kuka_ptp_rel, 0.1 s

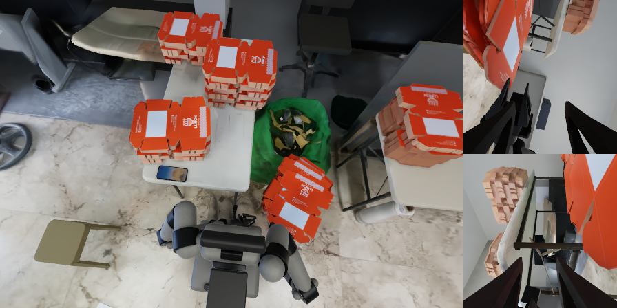R joints 50 53 -16 -90 113 -6 -72, 159 -238 -148, 98 22 5, 4 2 -100, 35. L joints 12 35 -60 -87 91 12 -34, 168 -123 -104, 33 -94 -7, 24 1 97, 52. Camera -35 14 1244, 41 2 -91, 10 -99 2

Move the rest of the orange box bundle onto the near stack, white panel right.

R: PTP_REL {A1 0.03, A2 -1.79, A3 -0.35, A4 1.90, A5 0.84, A6 -1.07, A7 -0.15}
R: GRIP(35.0)
L: GRIP(52.6)
